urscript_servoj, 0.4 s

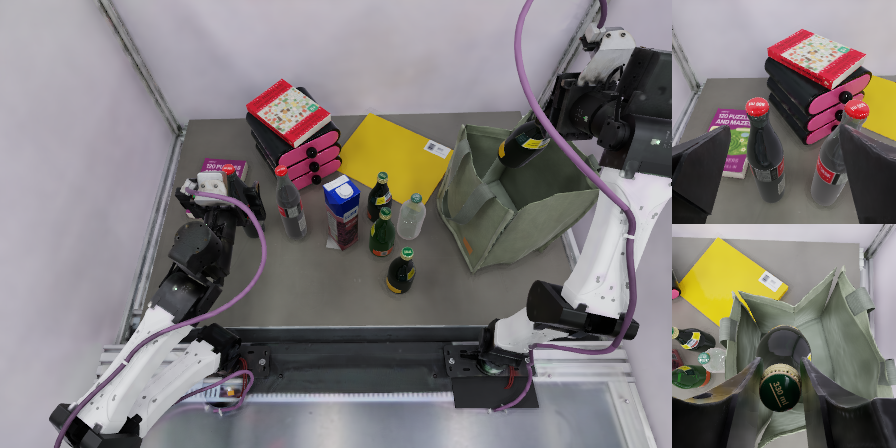R joints -14 87 131 -75 -16 -8, 333 -345 441, 87 8 -49, 8 -100 -3, 31. L joints -30 36 39 1 -30 3, 281 244 327, 100 0 6, 0 -100 0, 85. Camera -172 13 959, 49 3 -87, 0 -100 -4
servoj([-0.2472, 1.5107, 2.2861, -1.3018, -0.2824, -0.1482]) # right
rq_move(163) # right
servoj([-0.5316, 0.6222, 0.6876, 0.0166, -0.5186, 0.0491]) # left
rq_move(2) # left

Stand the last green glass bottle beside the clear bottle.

servoj([-0.0417, 1.3983, 2.3454, -1.1978, -0.1668, -0.0512]) # right
rq_move(255) # right
rq_move(0) # left
